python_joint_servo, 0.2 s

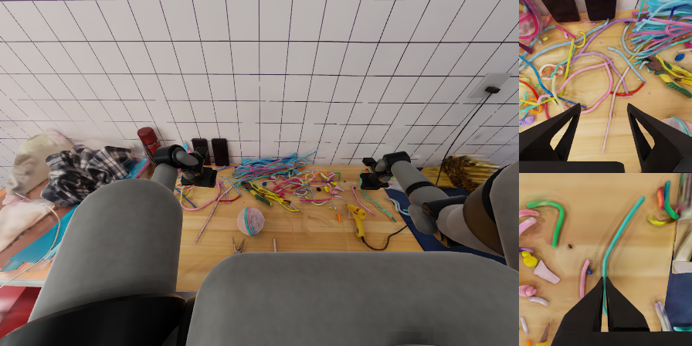R joints -24 29 -2 -61 12 58 -24, 562 -427 24, 33 0 -94, -1 -100 0, 3. L joints 0 29 10 -122 51 89 20, 501 281 133, 41 -3 -91, -9 -100 -1, 74. Torso joints 665. Base. Camera 63 60 631, 70 0 -71, 0 -100 -1
right.servo_j([-0.414, 0.511, -0.028, -1.072, 0.202, 1.008, -0.427])
right.gripper.move(0.003)
left.servo_j([0.005, 0.515, 0.168, -2.130, 0.890, 1.560, 0.341])
left.gripper.move(0.074)
torso.move(0.665)
base.move(0.000, 0.000, 0.000)

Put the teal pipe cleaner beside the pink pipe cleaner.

right.servo_j([-0.426, 0.493, -0.025, -1.029, 0.180, 0.982, -0.432])
right.gripper.move(0.000)
left.gripper.move(0.075)
base.move(0.000, 0.000, -0.001)
